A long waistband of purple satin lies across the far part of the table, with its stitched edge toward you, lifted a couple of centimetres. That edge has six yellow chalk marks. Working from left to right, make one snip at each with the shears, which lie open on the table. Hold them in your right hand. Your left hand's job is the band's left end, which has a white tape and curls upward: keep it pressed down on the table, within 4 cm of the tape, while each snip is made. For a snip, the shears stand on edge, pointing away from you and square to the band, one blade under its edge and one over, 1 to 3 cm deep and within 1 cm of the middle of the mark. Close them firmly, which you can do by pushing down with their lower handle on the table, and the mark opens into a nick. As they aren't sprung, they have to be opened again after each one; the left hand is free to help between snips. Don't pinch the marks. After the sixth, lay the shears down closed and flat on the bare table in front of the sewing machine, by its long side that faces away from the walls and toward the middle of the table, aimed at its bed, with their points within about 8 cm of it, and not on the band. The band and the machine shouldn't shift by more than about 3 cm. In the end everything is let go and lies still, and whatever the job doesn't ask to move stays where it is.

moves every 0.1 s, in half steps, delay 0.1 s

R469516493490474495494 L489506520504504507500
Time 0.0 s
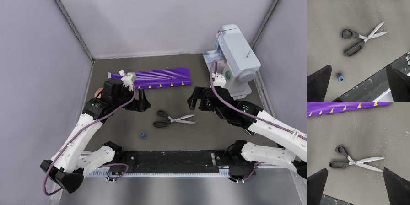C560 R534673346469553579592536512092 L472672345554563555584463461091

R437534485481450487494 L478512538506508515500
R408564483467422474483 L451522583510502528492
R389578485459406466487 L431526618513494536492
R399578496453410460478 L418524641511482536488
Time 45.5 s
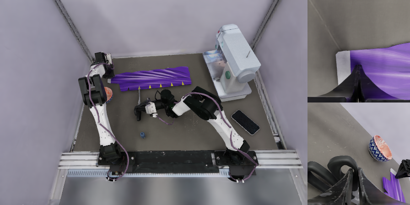C560 R453711358403498477484432571011 L405731434499582557600498505000

R496476493509498508491 L500510492
R496478493507498508491 L500510492
R496482495506498507491 L500510492
R523598472478496475491 L500510492
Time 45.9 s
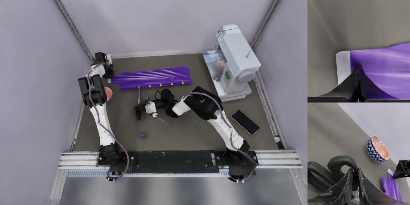C560 R453710358403497477486431571011 L405731434499582557600498505000

R550712450448496442491 L500510492
R550712450447496440491 L498510492
R544694452451496446491 L500510492
R529636464468496461490 L498510492
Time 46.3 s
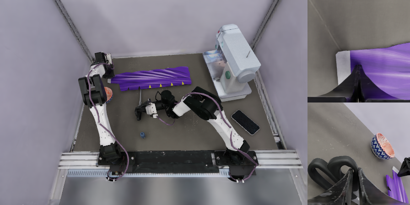C560 R454713357403500477483433572011 L405731434499582557600498505000

R516590477481496477491 L500510492
R512562484490496486491 L497510490
R505534490498498494491 L500510492
R502522493504498501491 L500510492
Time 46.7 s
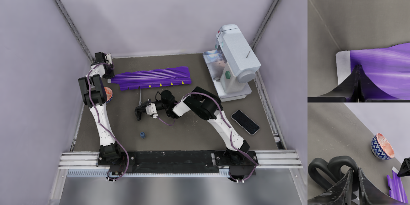C560 R454713357403500477483432572011 L405731434499582557600498505000

R498508494512498507491 L500510492
R498510494510498505491 L500510492
R500516494509498504491 L498510492
R500524494 L500510492
R500528494 L498510492
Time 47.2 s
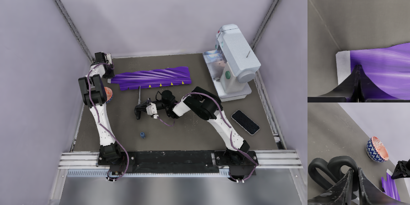C560 R454711357403497477486428568011 L405731434499582557600498505000

R502532491 L500510492
R502532491 L498510492
R502532491 L500510492
R502532491496498495491 L500510492
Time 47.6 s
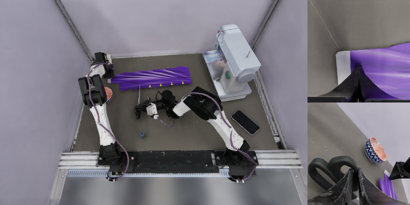C560 R454710358403496477487427567011 L405731434499582557600498505000

R502532491496498495491 L500510492
R500524492496498495491 L497510490
R500514494 L500510492
R500506494 L500510492
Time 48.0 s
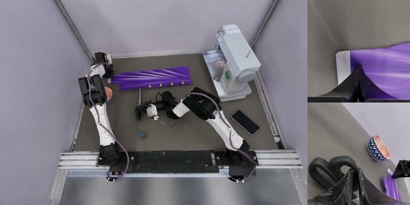C560 R454713357403497477486427567011 L405731434499582557600498505000

R500506494 L500510492
R501506496 L498510492
R501506496 L498510492
R501506498 L500508492
R501506498 L500510492
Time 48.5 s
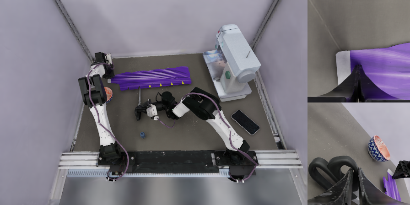C560 R454714357403498477486427567011 L405731434499582557600498505000

R502506499 L500510492
R502506499 L498510492
R502506499 L500508492
R502504499 L500508492
R502504499 L500510492
R502504499 L498510492
R502504499 L500510492
R502504499 L499510490
R496494495491496496491 L500490492499502502500
R492484488486494496491 L502470491503502503500
R493482471486494496491 L504428491510502505500
R494480452486494496491 L507388490516502506500
R495478435489494497491 L541346477524506489500
R496476428491496498491 L574308476536512473500
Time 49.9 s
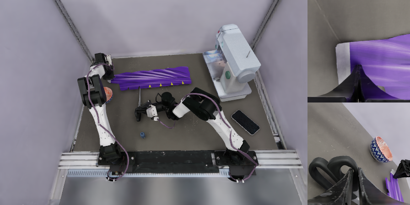C560 R454713354403498476484429568011 L406730429498584554600498505000

R508466448487496498491 L619304451536516446500
R521456471482496497491 L654316430534520423500
R543434491475496493491 L669344402522522406500
R561416501471494492491 L671364385513524394500
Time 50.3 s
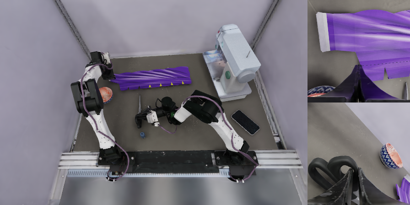C560 R455713344404500472479433571011 L419712416517579559597476503000

R570398504471494494491 L656370377504524386500
R575386515476498497491 L641364371501522383500
R560388520488502503491 L622356368497522382500
R545394520498504509491 L602354366492522381500
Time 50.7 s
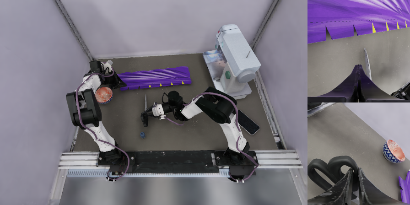C560 R466703345404502472475445580011 L442703393557565550573432505000

R523414522511506516491 L585376377495522404500
R509434522517508516491 L572404383497520426500
R503452516515506514491 L567432387505522453500
R500456515512506513491 L566450391512522469500
